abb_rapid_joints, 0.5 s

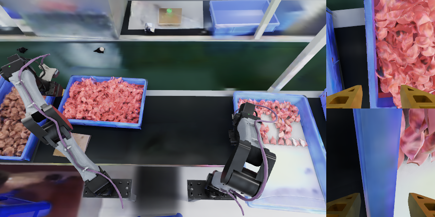R joints -24 84 47 -47 19 -21, 204 -382 51, -4 -34 -94, -6 -94 35, 45. L joints 38 130 135 -83 12 41, 398 497 165, 29 -4 -96, -9 -100 2, 35. Camera -84 -27 894, 48 2 -88, 2 -100 -1
T_ROB_R: MoveAbsJ [-24.2,83.8,47.3,-47.1,19.2,-21.4], vmax, fine, tool0;
T_ROB_R: g_MoveTo 44.6;
T_ROB_L: MoveAbsJ [38.1,130.3,135.4,-83.1,12.1,41.5], vmax, fine, tool0;
T_ROB_L: g_MoveTo 35.2;

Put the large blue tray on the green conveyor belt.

T_ROB_R: MoveAbsJ [-24.7,84.3,45.5,-44.2,18.5,-23.0], vmax, fine, tool0;
T_ROB_R: g_MoveTo 45.6;
T_ROB_L: g_MoveTo 36.3;
